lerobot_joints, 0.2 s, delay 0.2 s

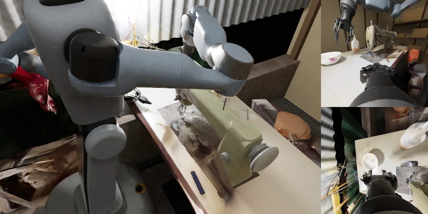R joints -163 -79 126 82 166 -19 71, 450 161 113, -1 34 -94, -3 -94 -34, 45. L joints 109 -70 -35 -115 -8 -15 42, 251 87 28, 63 -74 -26, -76 -65 0, 0. Camera -67 -675 754, 32 66 -67, 90 -44 0
{"right_j1.pos": -163.3, "right_j2.pos": -78.9, "right_j3.pos": 125.5, "right_j4.pos": 82.4, "right_j5.pos": 166.4, "right_j6.pos": -18.6, "right_j7.pos": 71.3, "right_grip.pos": 44, "left_j1.pos": 109.4, "left_j2.pos": -70.1, "left_j3.pos": -35.4, "left_j4.pos": -114.6, "left_j5.pos": -7.8, "left_j6.pos": -14.6, "left_j7.pos": 41.7, "left_grip.pos": 0}

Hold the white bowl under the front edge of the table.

{"right_j1.pos": -165.0, "right_j2.pos": -84.1, "right_j3.pos": 130.3, "right_j4.pos": 70.3, "right_j5.pos": 166.6, "right_j6.pos": -25.0, "right_j7.pos": 77.3, "right_grip.pos": 44, "left_j1.pos": 109.4, "left_j2.pos": -70.1, "left_j3.pos": -35.4, "left_j4.pos": -114.6, "left_j5.pos": -7.8, "left_j6.pos": -14.6, "left_j7.pos": 41.7, "left_grip.pos": 0}
